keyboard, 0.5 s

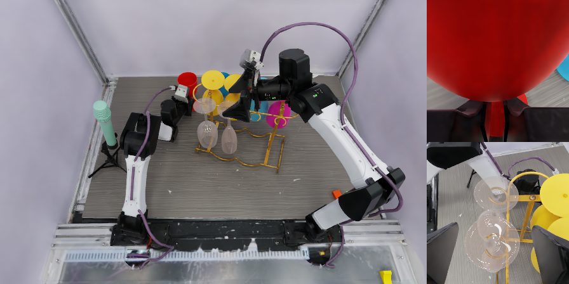R 33 583 468, -95 25 18, 19 5 98, 86. L -123 928 752, 42 11 90, 91 -2 -42, 10. Camera 965, -2 87 50, 100 2 0

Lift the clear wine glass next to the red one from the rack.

R> f1 L> x10
